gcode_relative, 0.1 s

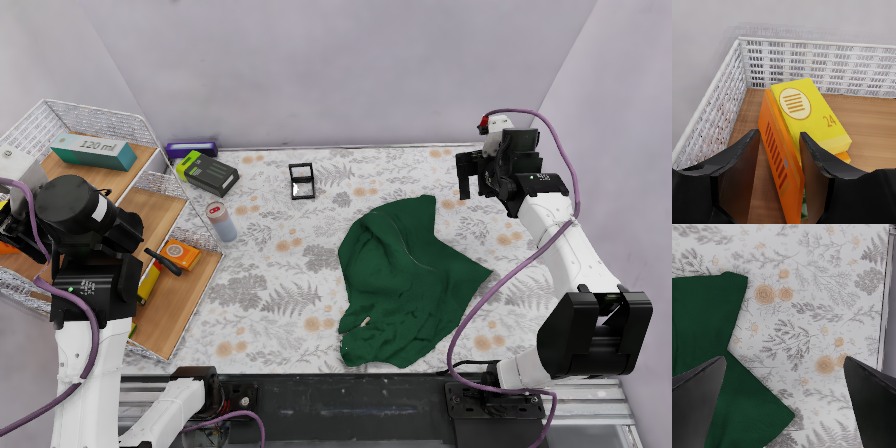R 428 -314 228, 78 -2 -63, 10 -98 14, 92. L 166 471 475, 19 98 3, 98 -19 1, 35. Camera -121 7 903, 55 2 -84, 0 -100 -3

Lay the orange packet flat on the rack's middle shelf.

T2 G91 G1 X-2.1 Y-0.3 Z-0.2 A0.0 B0.0 C0.0 S34.0
